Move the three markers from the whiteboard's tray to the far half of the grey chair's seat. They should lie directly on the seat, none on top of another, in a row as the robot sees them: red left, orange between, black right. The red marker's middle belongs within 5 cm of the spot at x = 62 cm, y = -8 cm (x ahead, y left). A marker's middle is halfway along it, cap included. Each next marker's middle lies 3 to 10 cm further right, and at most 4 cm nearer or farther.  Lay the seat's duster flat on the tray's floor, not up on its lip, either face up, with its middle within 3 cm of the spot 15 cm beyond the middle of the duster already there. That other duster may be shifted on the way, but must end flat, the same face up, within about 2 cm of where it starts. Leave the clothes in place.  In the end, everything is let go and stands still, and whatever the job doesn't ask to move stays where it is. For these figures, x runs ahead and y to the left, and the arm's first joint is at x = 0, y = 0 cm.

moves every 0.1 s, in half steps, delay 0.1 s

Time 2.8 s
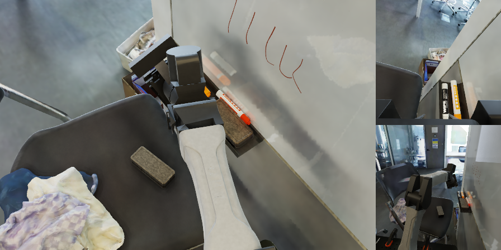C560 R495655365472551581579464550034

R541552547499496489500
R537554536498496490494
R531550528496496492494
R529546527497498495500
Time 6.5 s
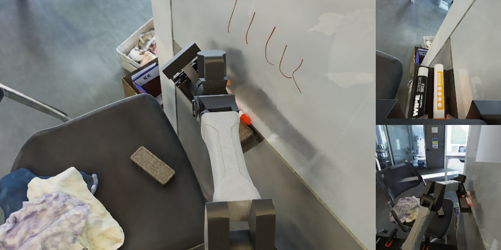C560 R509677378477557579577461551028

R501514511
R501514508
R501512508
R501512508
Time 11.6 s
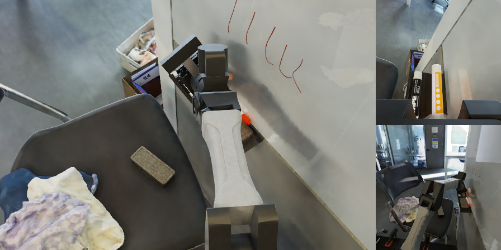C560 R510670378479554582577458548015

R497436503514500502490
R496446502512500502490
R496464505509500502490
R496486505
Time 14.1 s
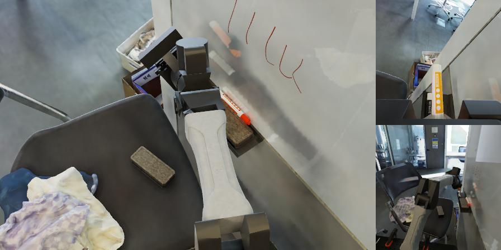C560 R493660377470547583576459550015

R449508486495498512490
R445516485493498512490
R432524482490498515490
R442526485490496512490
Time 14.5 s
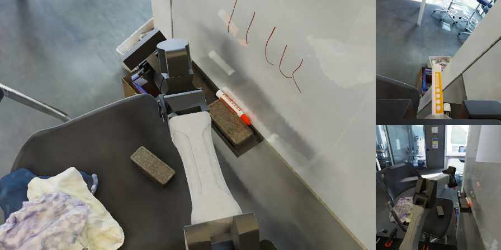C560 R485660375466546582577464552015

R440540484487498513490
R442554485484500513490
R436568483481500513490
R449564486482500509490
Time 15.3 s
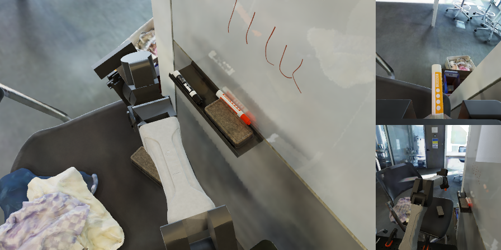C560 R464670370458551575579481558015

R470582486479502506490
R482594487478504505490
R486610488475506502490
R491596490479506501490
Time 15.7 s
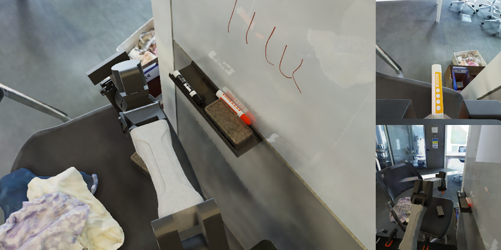C560 R460679368457555571581488558015

R492600488477506499490
R496600486479506501490
R502604488477506499490
R506608487478506498490
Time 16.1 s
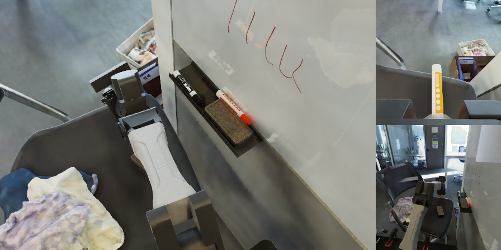C560 R458691367458561567582494557015

R507604485480504496490
R506576487484502497490
R507568488487502497490
R507564488487502497490
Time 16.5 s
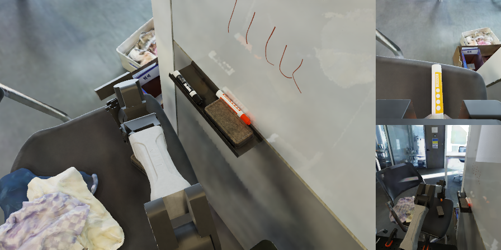C560 R458701366459566563583497556015

R509566486488502495490
R509566486488502495490
R510560488488500495490
R509556486488500495490
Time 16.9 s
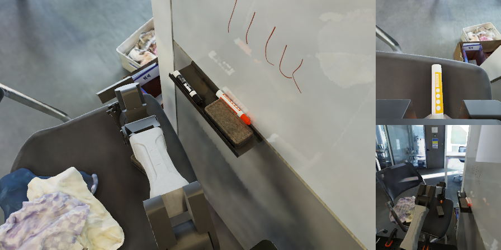C560 R458706365460568561583498556015

R509552486490500497490
R509550489491502495490
R510548488491502495490
R510552488490500497490
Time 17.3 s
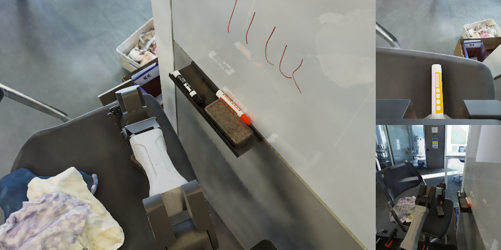C560 R459709365460570560583499556015

R509548486490500497490
R507542488493500496490
R509542489493502496515
R509542489491502495515
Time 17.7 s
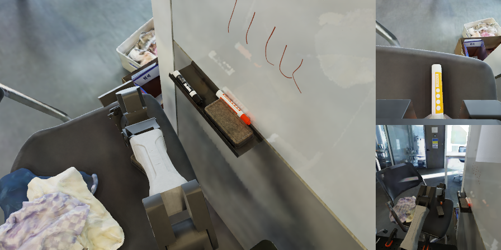C560 R459710365461570560583499556015

R509542486491500495514
R507540488493500496500
R506532489493500496500
R506520492
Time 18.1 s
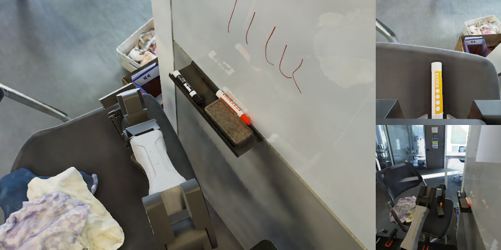C560 R459713364461572558583499556029

R505512494
R504504498
hold
hold
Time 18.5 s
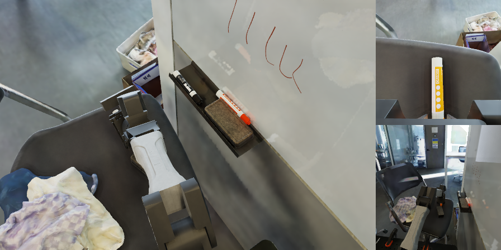C560 R459715363462573557583500556029

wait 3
R499470507506500502500
R497442510512500505500
R496408515518500507500
R495372522524498509500
R503326528533496507500
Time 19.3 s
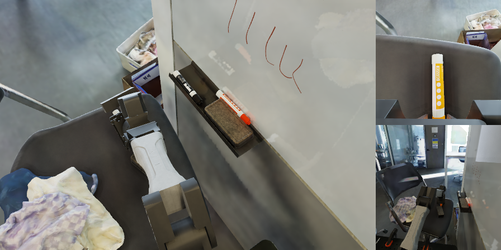C560 R459714362462573557583500556029

R501340527532496506500
R509330523536492504500
R527332515538488498500
R544324510542486493500
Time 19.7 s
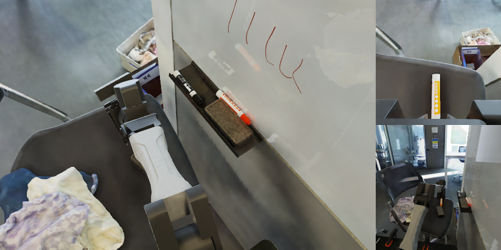C560 R459696364459565564581494558029

R538354514535490495500
R551348517536490494500
R565350510539490491500
R579372508533492488500
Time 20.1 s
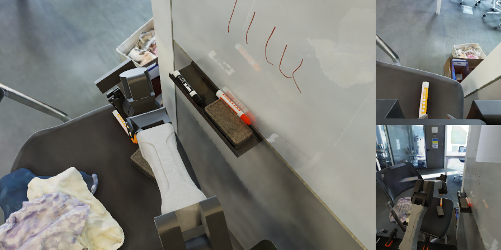C560 R467680366460558571578482559029

R589384512530496489500
R589400515527498489500
R560424506522496492500
R559436505518498494500
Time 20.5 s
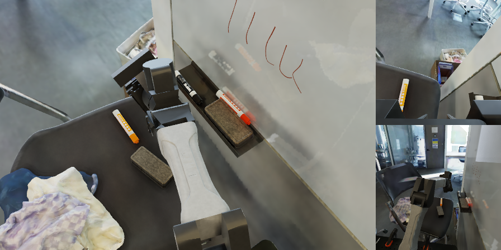C560 R482672369465554576578472556029

R563442506516498493500
R575438507518500494500
R565434507518500494500
R556434505517500496500
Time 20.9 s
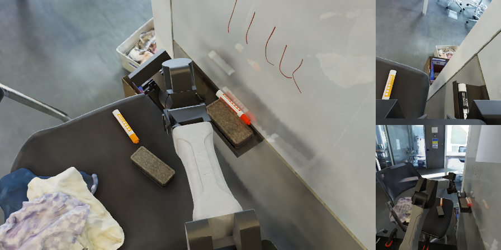C560 R493673370469555578578468554029

R543436502515500497500
R538438501514498499500
R538440501514500499500
R531440500514498499500
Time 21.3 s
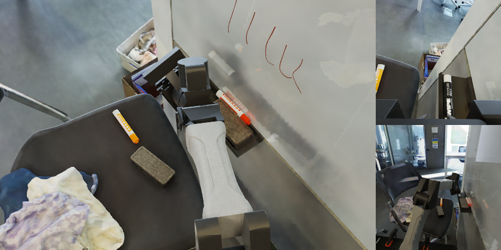C560 R498673371472555579579466552029

R523444498513498500500
R517444498513498500500
R517446498513498500500
R518446500513498500500
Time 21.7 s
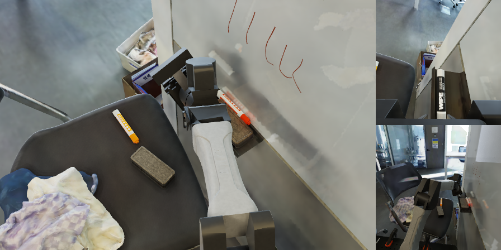C560 R502674371474555579579466551029

R520448501512500502500
R520448501512500502500
R513448500512498502500
R507448501512498502500
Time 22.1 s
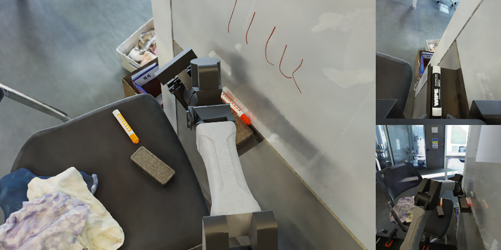C560 R505674371475556579580466549029

R503448500512496502500
R503448500512496502500
R503448500512496502500
R503448500512496502500
R503448500512496502500
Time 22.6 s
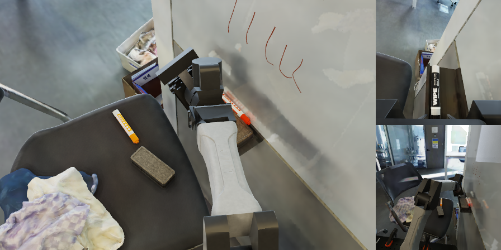C560 R505673371474555579580466550029

R503456500512498502500
R500472500507498501500
hold
R498514499
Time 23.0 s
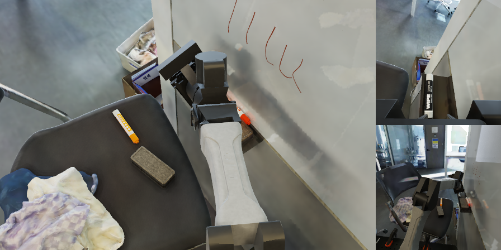C560 R505665371473550583579463548029

R498518499
R500518500
R500516500
R500514500
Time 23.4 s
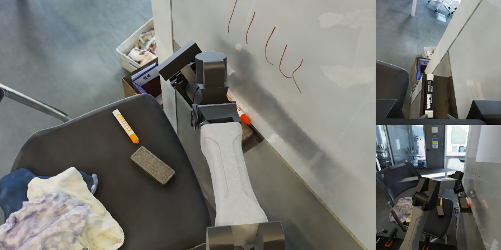C560 R505666371473550582579463549029

R500514500
R500514500
R500512500
R500512500
R500512500
R500512500
R500512500
R500510500
R500510500
R500508500
R500504500
hold
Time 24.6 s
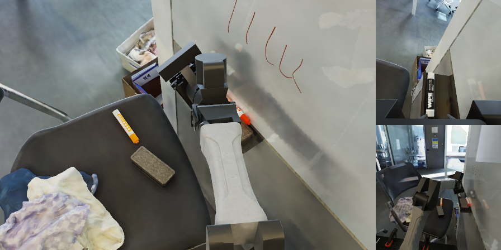C560 R505667371473551582579464549029

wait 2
R500508503498502499500
R500518503496502499500
R500526503494502498500
R502526504494502498500
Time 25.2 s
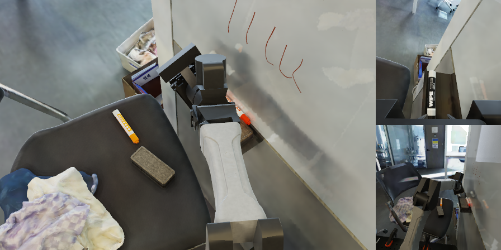C560 R505671371473553580579465550029

R501520506494502498500
R501516506495502496500
R501510511498502496500
R501504514501504496500
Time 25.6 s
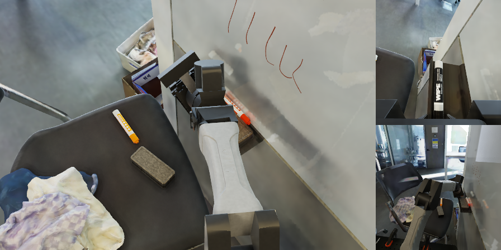C560 R505677370473559576579468552029

R503494515
R503490515504504495500
R499478520507502498500
R495474527507502498500
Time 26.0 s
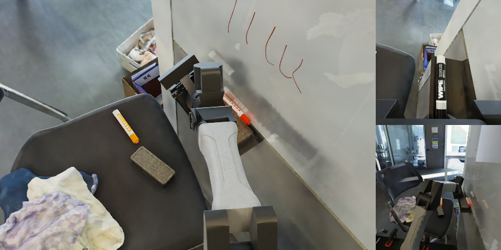C560 R506680370474560575579468552029

R493474530507502498500
R492476535508502499500
R492476538511502499500
R491476539511502499500
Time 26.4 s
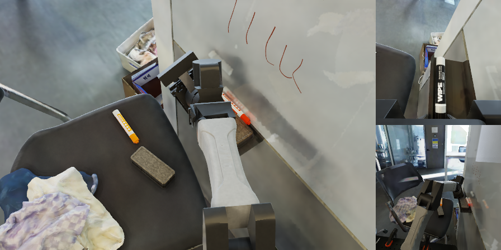C560 R505680371474562574579469553030

R492476540510504498500
R492476540510504498500
R496480536511504499500
R500486531511504499500
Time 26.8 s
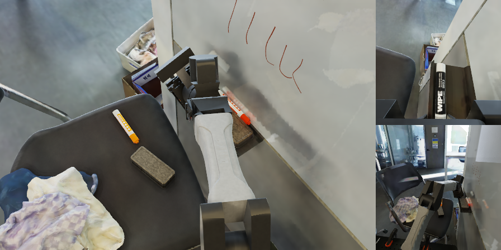C560 R503680374474562574579469554030

R501488527510504498500
R500492528510504498500
R501492527510504498500
R501492524508504499500
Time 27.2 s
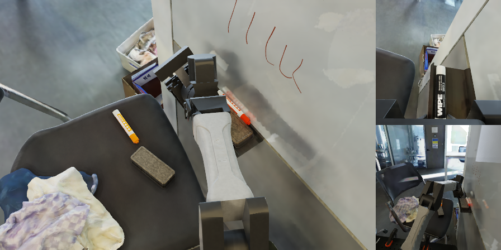C560 R502680375474561575579469553030

R501492524508504499500
R501492521507504498500
R502492523507504498500
R501492521508504499500
R501492521508504499500
R501492521507504498500
R501492521507504498500
R502492523508504499500
R502476517508504499500
R503462513507504498500
R502446510508504499500
R502430507508504499500
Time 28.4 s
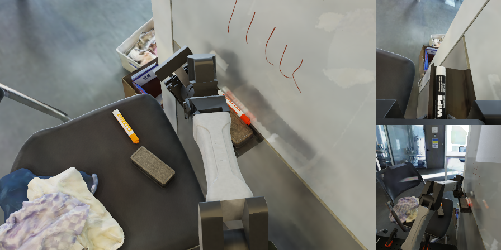C560 R503680374474562574579469553030

R501416506511502499500
R501404506514502499500
R505408504518502500500
R507410504523502501500
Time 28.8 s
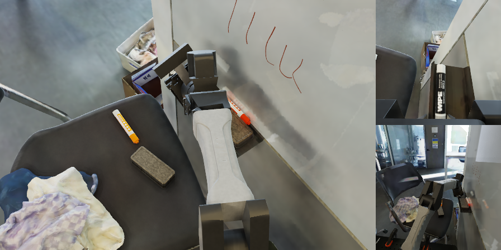C560 R503678373475564572579470554030

R508412499524502502500
R512412495526502500500
R518414491526502500500
R522422489526502500500
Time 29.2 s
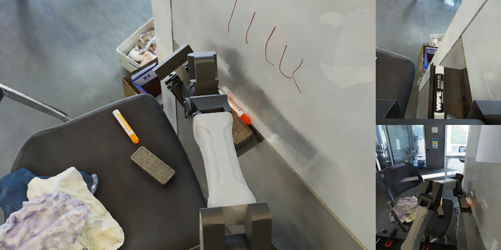C560 R503676372475560576579468552030

R519430493520502501500
R512436495516500500500
R510434501516500500500
R510434501516500500500
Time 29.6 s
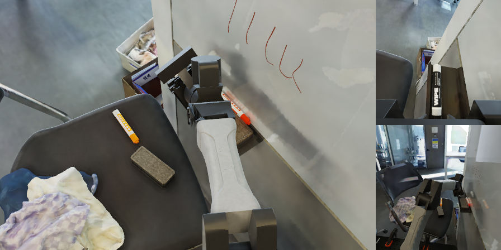C560 R505675371475558577579467551030

R510432501516502500500
R510432501516502500500
R507438504513502500500
R503456503510500501500
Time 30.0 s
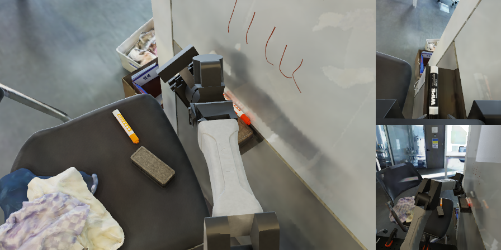C560 R506669371475554580579464549030

R500480503
R497498503
hold
hold
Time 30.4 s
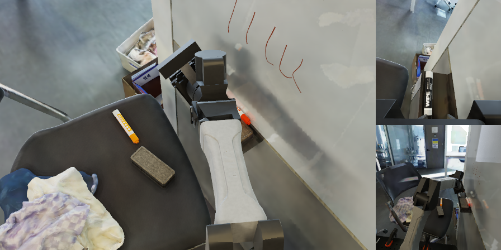C560 R506666371475552581579463548030

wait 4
R499512502497500500500
R499522504
R499532504493500499500
R499544504491500498500
R499552504490500499500
R501564506488500498500
R501572506486500498500
R501574506486500498500
R502562504488500498500
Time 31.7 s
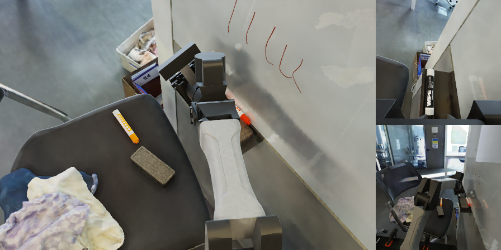C560 R506671372475555580579464549030

R500548503490500499500
R498538509493500499500
R496536515493500499500
R493536518493500499500
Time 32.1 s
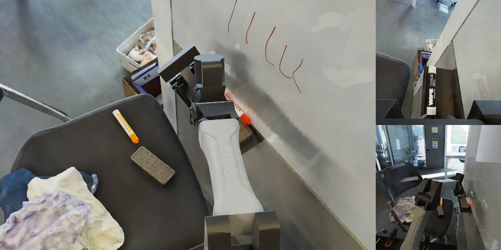C560 R506673373475556579579465550030

R490538518493500499500
R489538517493500499500
R489538517491502498500
R489538517491502498500
